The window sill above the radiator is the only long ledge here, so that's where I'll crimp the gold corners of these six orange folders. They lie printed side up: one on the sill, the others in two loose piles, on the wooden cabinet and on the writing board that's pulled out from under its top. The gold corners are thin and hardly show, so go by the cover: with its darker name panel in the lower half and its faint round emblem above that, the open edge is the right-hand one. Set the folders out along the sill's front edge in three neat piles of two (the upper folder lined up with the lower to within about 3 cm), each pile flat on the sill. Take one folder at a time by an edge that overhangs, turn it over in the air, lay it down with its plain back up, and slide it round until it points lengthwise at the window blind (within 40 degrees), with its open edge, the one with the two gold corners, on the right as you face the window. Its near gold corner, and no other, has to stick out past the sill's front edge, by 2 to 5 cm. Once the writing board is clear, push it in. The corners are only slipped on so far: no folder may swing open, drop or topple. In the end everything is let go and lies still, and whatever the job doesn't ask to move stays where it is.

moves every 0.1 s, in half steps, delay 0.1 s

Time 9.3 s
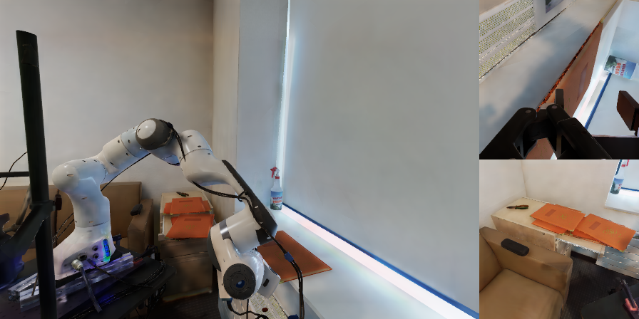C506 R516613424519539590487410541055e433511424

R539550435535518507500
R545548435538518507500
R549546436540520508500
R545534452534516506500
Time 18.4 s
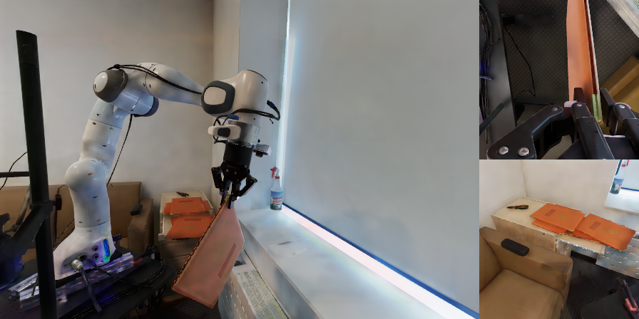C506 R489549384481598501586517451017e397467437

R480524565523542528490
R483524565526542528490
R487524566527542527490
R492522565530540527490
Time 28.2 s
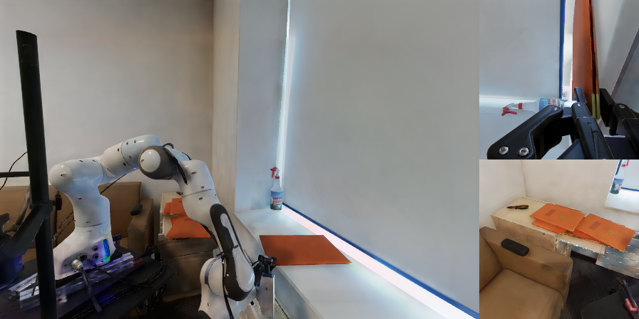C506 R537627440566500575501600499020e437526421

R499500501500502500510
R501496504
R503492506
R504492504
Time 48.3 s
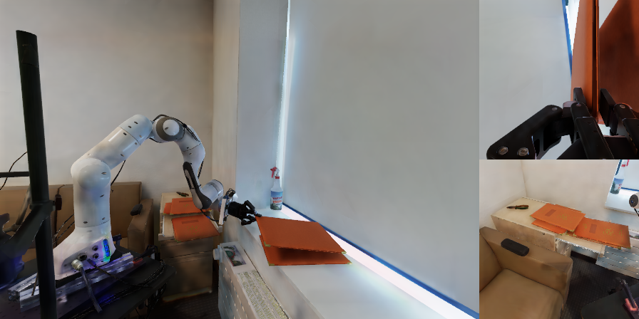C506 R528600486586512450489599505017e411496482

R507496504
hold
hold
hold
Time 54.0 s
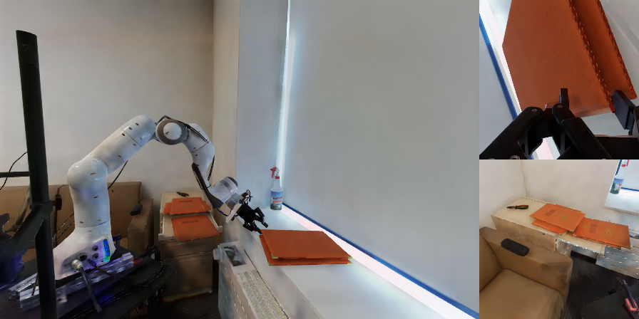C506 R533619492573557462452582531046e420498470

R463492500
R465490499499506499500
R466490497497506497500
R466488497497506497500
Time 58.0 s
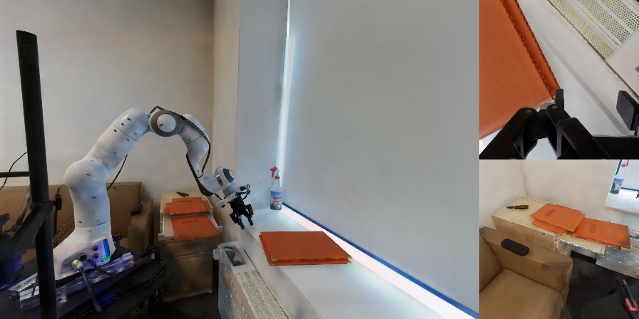C506 R511620499541585466427553544054e416488464

R425516504520496551500
R425518502520496551500
R425518499520496551500
R425520496518496552500
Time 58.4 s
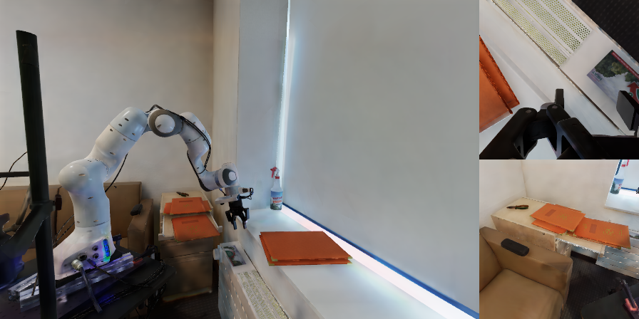C506 R500624501514596477416524549054e419488456

R425522496518496552500
R425526499521496552500
R429526500523496551500
R431526502524496549500
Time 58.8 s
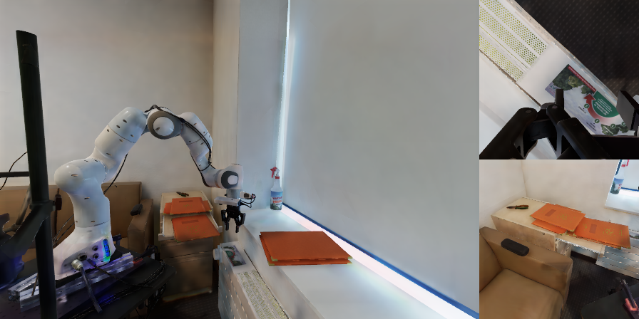C506 R488627500489599487414497550054e422489450

R434524502526496551500
R436522502526496551500
R438520503528496551500
R438520503530498549500
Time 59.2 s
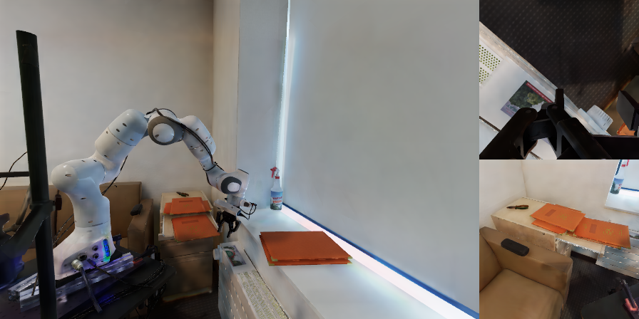C506 R477631499465594499418470548054e426494443

R438518503530498549500
R436518502530498549500
R435516503531498551500
R435516503533500549500
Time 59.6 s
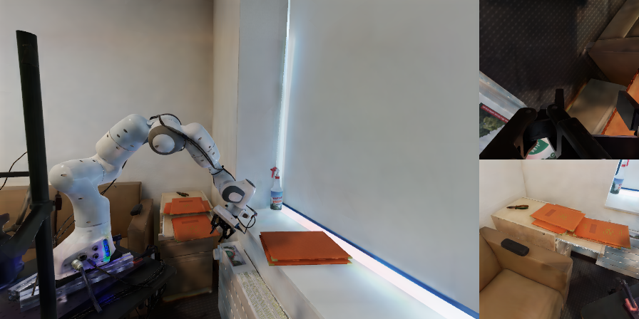C506 R466635497443582510428445543054e430501437

R435514503533500549500
R435514503534500548500
R435512503535500549500
R436510504535502549500
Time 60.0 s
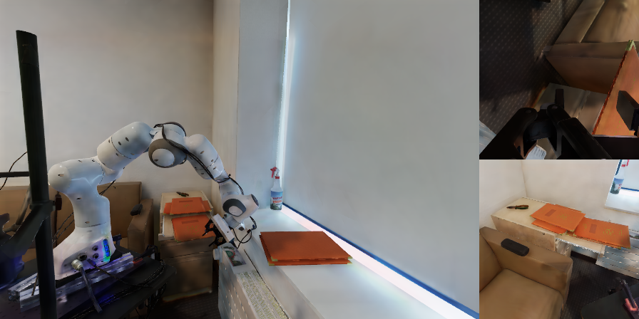C506 R456638496428566519442427536054e434510432

R439510504535502549500
R442510507534502548500
R443510509534502548500
R445510513534504548500
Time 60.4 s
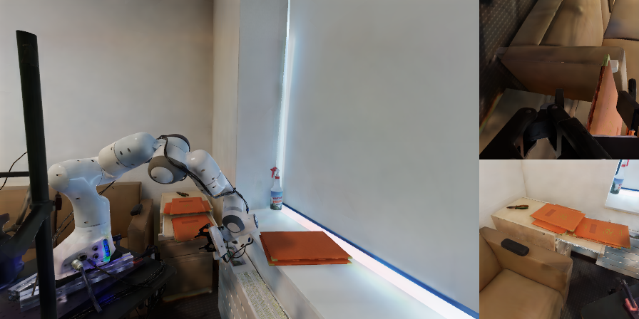C506 R444641496414543528463410525054e437523427

R448512516534504548500
R455510517533504544500
R462510516531502540500
R470506516526502534500
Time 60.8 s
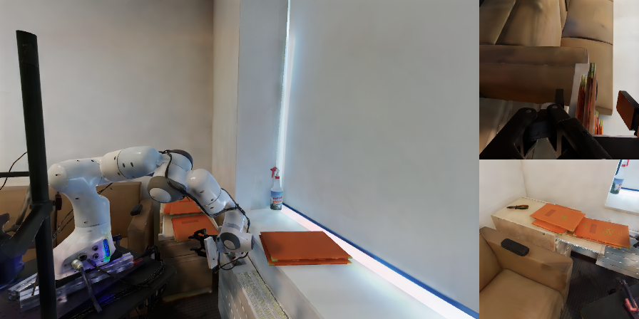C506 R434643499408518534485402512054e439538426

R477504517524500530500
R475500520517500520500
R472498523511498511500e501516527
R470494521507498504500e504492527
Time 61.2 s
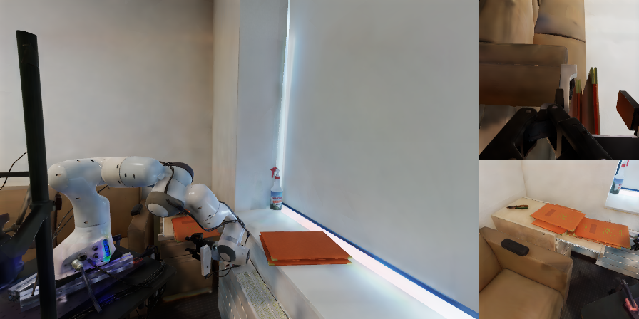C506 R428645501407502537499400503054e438549426

R480492511504496501500
R479492504
R479492501
R479494499
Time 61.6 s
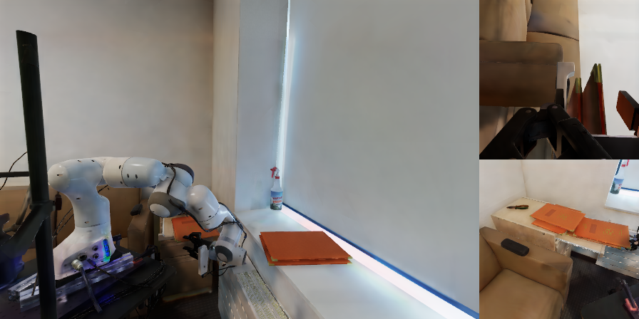C506 R425645505407498537502400500054e438550429

R479494499e506464517
R479492499e506462520
R480492497500496494500
R480492497500496494500
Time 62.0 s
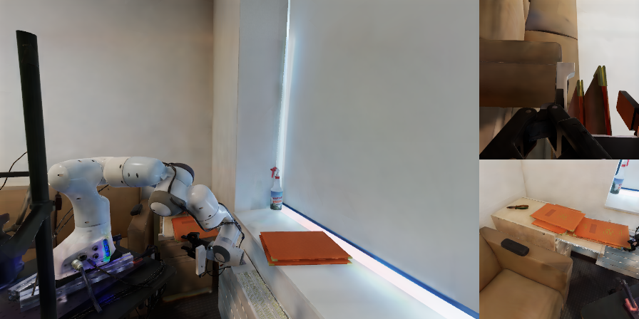C506 R422645506407498538503400500054e438549429

R484490496500496494500
R489490492500496494500
R493492490
R496492490
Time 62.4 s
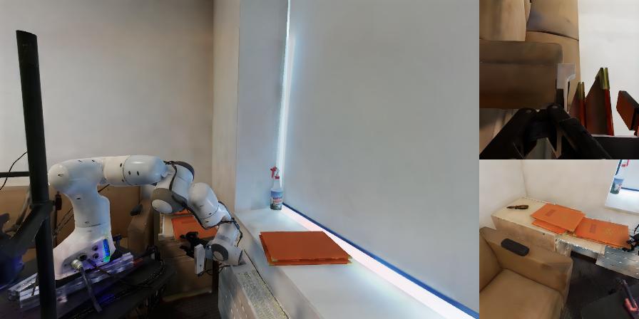C506 R420645507407498537502400500054e439547430

R497492489
R497492492
R497494492
R499494496
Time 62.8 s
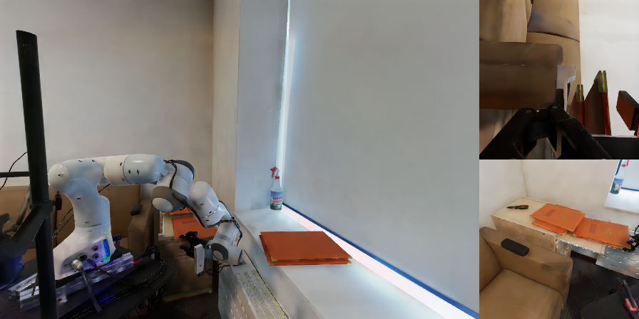C506 R420644506407499537501400500054e439546431

R499496499
hold
hold
hold
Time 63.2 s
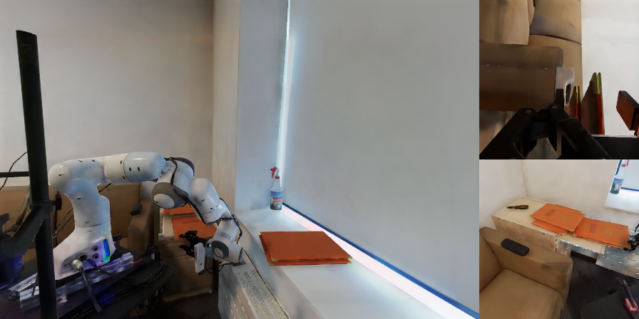C506 R420643506406501535499400500054e439544431

hold
hold
hold
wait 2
R501502501501500501460
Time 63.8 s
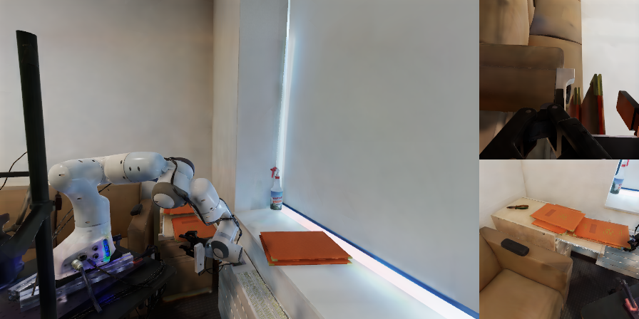C506 R420644506406501535499400500054e439544431

R501502501501500501460
R501502501501500501460
R501502501501500501460
R501502501501500501467
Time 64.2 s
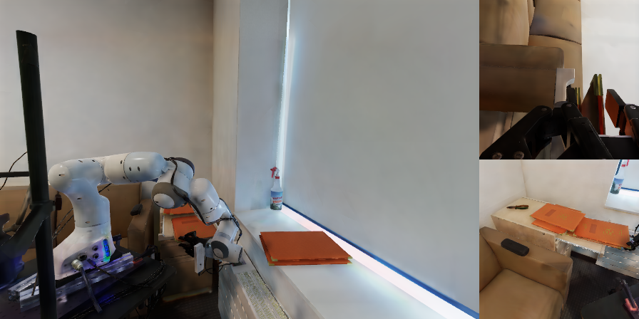C506 R420644506406501535500400500028e439544431

R501502501501500501477
R503502503501500501485
R503502503501500501485
R503502503500500500485
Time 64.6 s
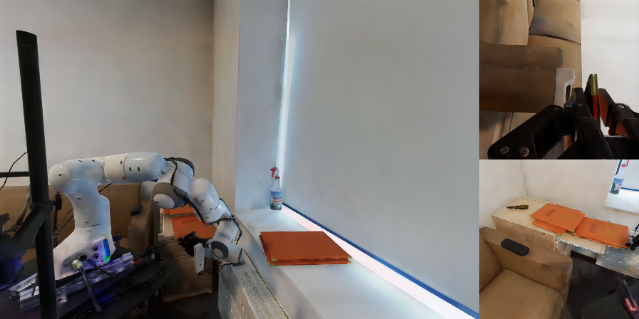C506 R420644506406500535500400500016e439544431

hold
hold
hold
hold
